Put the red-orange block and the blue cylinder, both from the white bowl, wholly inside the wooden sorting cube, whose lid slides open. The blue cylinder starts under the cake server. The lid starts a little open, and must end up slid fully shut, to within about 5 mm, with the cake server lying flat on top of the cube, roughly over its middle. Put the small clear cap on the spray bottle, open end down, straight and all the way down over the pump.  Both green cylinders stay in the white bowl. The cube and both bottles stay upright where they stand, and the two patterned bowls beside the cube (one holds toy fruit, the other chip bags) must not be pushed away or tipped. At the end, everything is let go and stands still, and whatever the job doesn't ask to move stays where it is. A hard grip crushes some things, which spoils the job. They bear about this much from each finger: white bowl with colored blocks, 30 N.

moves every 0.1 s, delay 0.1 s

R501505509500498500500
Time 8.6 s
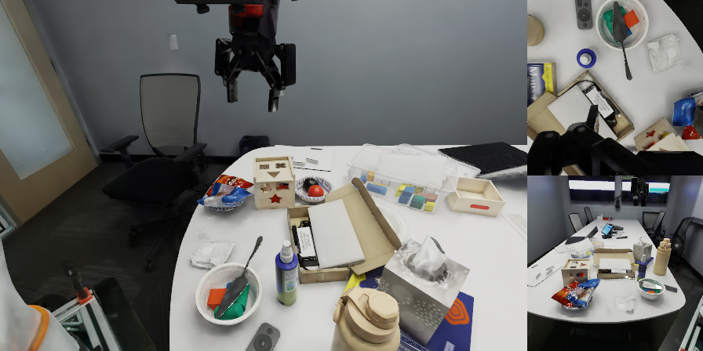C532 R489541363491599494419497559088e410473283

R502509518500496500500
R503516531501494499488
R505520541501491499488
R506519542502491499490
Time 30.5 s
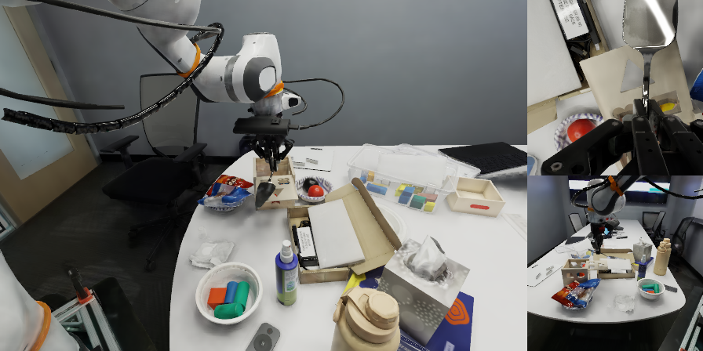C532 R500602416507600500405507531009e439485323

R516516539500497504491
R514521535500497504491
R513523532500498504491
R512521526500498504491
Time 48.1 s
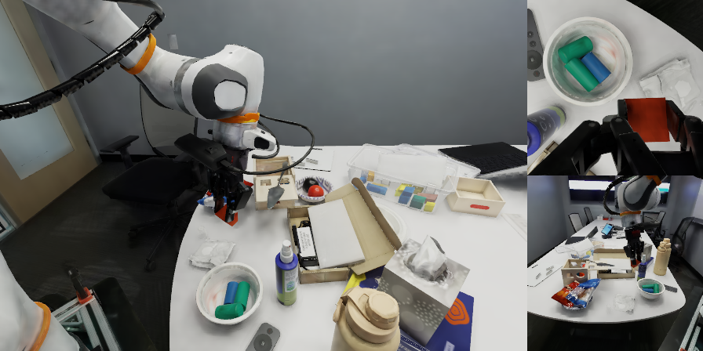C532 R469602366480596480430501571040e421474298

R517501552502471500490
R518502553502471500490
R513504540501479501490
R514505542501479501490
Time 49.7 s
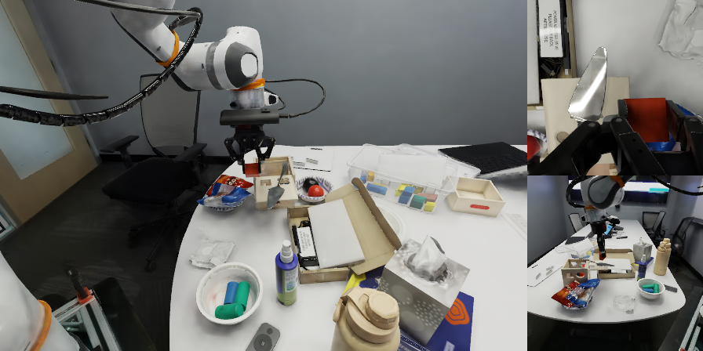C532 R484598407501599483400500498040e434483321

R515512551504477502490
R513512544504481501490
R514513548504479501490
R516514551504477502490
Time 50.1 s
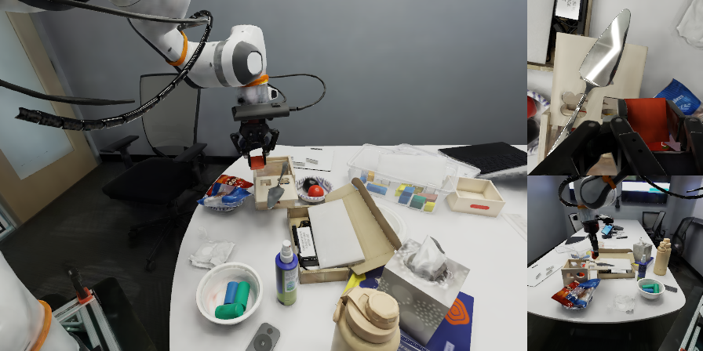C532 R488598417502599487402500480040e437486326

R513513543504481502490
R515514547504479502490
R516514549504477503490
R513513542503481502490
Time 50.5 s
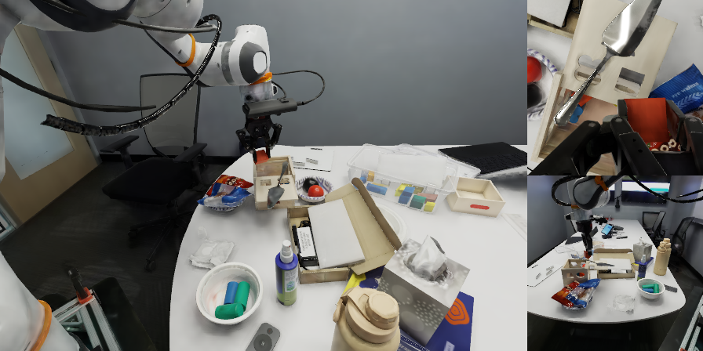C532 R491599427504600491407500462040e441491331

R515515545503479503490
R515516548503477504490
R512515539502481503490
R511524536501481504490
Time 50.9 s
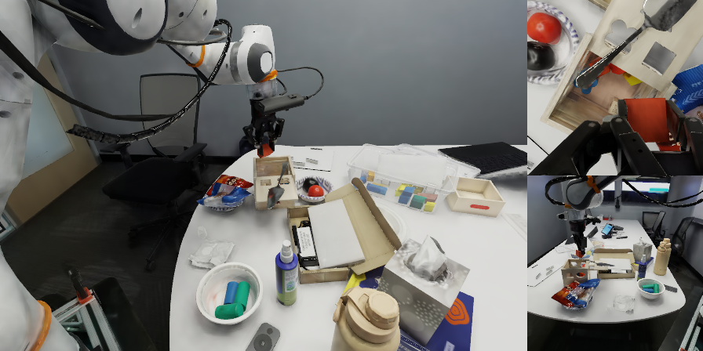C532 R495599438504600496416501445040e445497336

R510532534501480504490
R507543527500484503490
R505552520500489503490
R502556514500493502490
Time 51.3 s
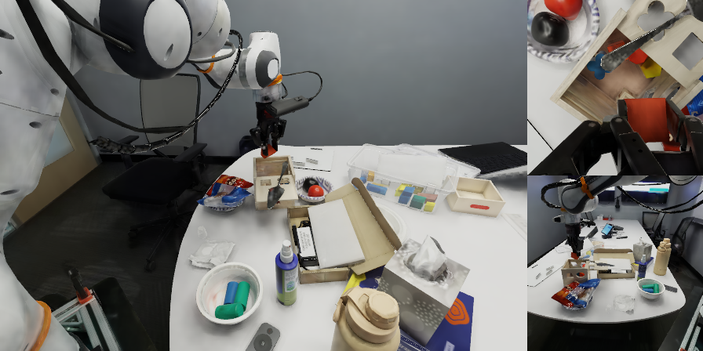C532 R498605445502600498425500434040e449504341

R501556513501495501490
R501551512502496501490
R501547511502496501490
R501542510502496500490
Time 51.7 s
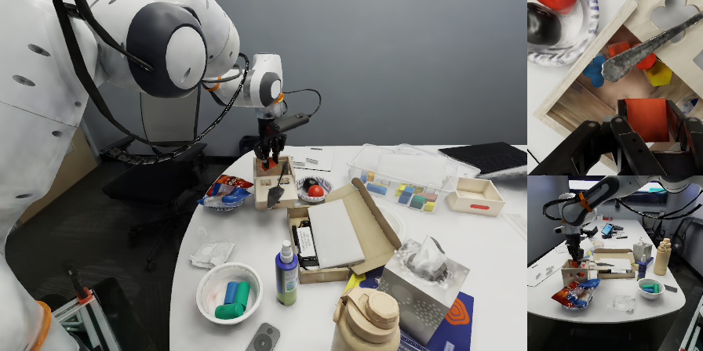C532 R498618445501600497427498432040e451510345

R502539510501496500490
R501537509501497500490
R502535509501497500490
R502529509502497499490
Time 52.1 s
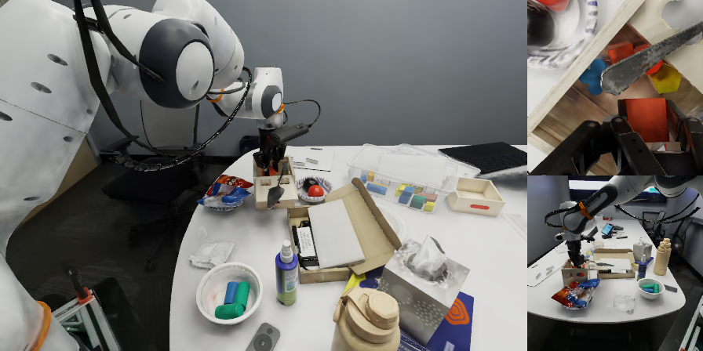C532 R498626445500600496427498432040e453513346

R503527509502497499490
R503526507502497499490
R503525506501497499490
R503523506
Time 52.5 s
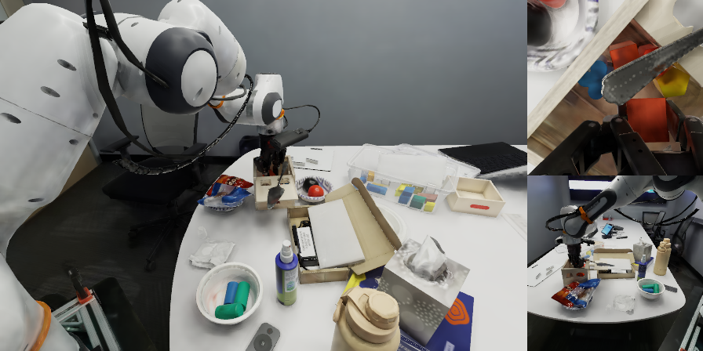C532 R498630446500600497427498432040e454515347

R503523506
R503523506
R504523506
R504524506
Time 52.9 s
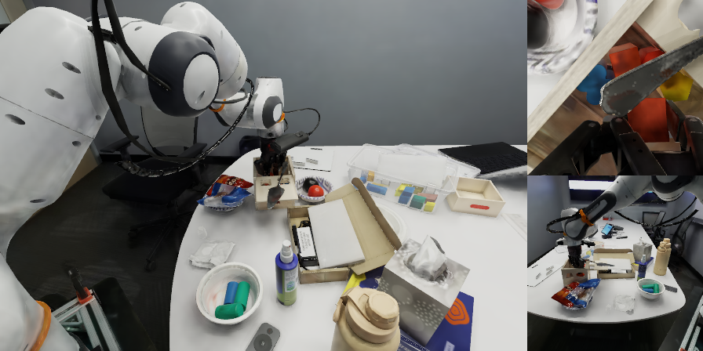C532 R498632445500600497427498431040e454516348

R503521506
R503519507501497500490
R502516507501497500490
R502515507502497499490
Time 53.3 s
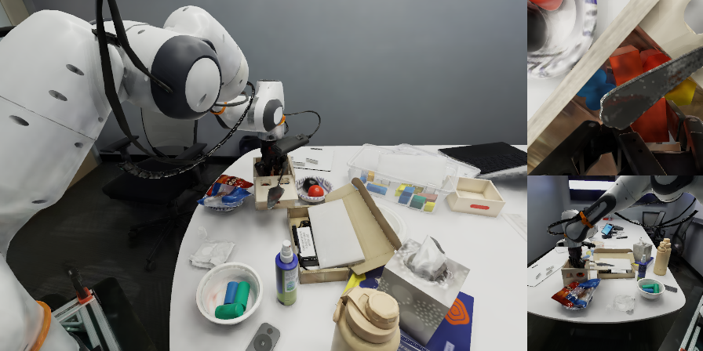C532 R499634445500600497427498432040e454517348

R502515507501497499490
R501515506501497500490
R501514505
R501510505
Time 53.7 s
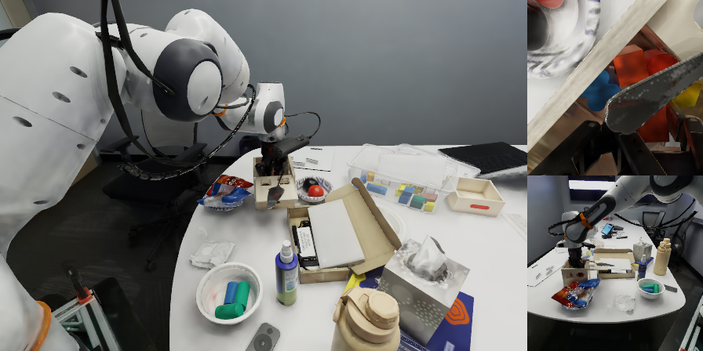C532 R499636446500600497428498431040e455519349

R501505504
R501503502
hold
R499497500
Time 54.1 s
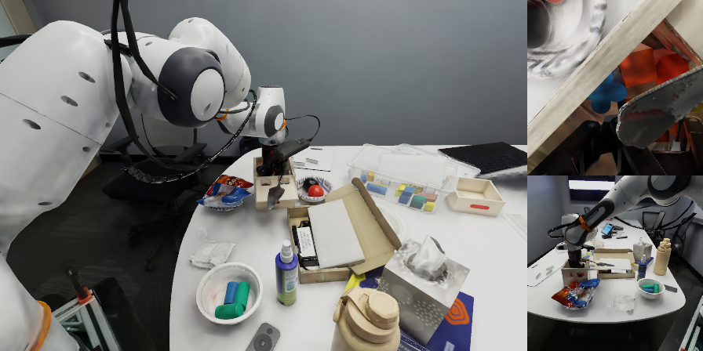C532 R499639447500600498429499430040e455521350

R499497500
R499497499
R499498498
R499498498
R499498498
R499498498
R499498498
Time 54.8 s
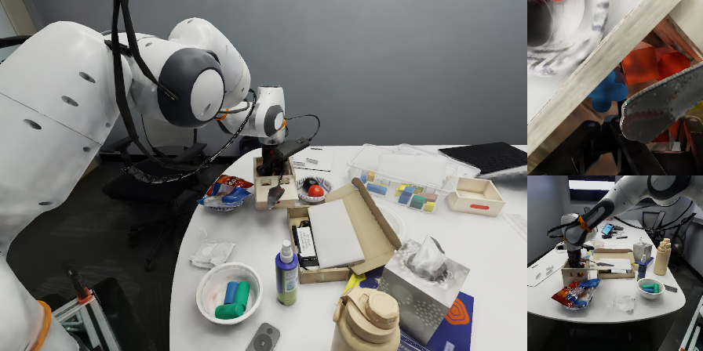C532 R499638447501600498429499430040e455521350

R499498498500500500514
R499498498500500500506
R499498498500500500506
R499499498
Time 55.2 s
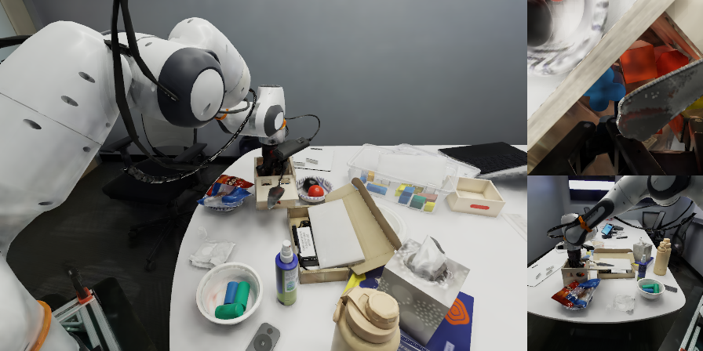C532 R500638447500600498429499430046e455521350

R498500497
R497501497
R497501498
R498501499
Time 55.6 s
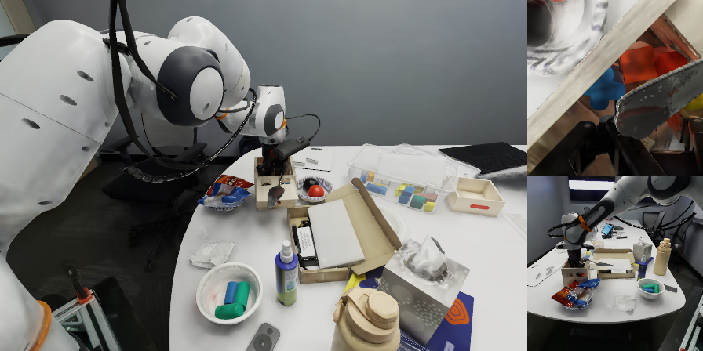C532 R500638447501600498429499430046e455520350

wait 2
R499491500
R499482500
R499469500
R499459499
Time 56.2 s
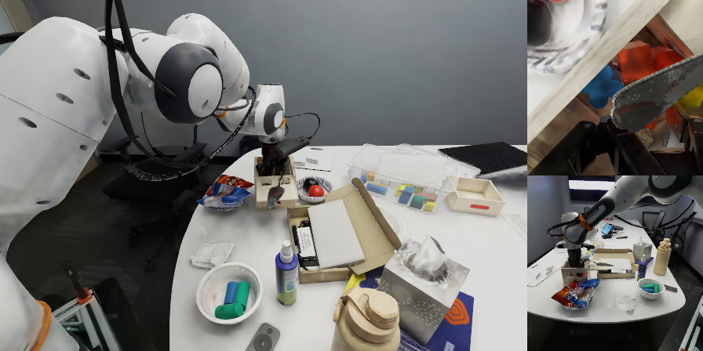C532 R500636447501600499429500430046e454519349

R498447497
R497438496
R495434491498502501500
R494433487498504501500
